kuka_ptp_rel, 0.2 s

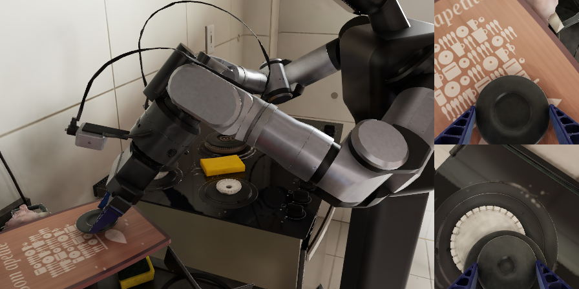R joints -62 -30 31 -83 -39 79 -65, 572 -89 38, 56 20 -80, 33 -94 0, 52. L joints -55 60 -15 -83 48 79 63, 596 374 148, 67 8 -74, 13 -99 0, 69. Camera 372 920 521, 4 -91 -40, -100 -4 -1

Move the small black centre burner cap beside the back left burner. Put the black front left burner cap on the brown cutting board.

R: PTP_REL {A1 0.35, A2 0.23, A3 0.24, A4 0.44, A5 0.29, A6 -0.69, A7 -0.12}
R: GRIP(40.3)
L: PTP_REL {A1 0.72, A2 -0.35, A3 -0.14, A4 0.06, A5 -0.47, A6 -0.79, A7 -0.09}
L: GRIP(57.7)
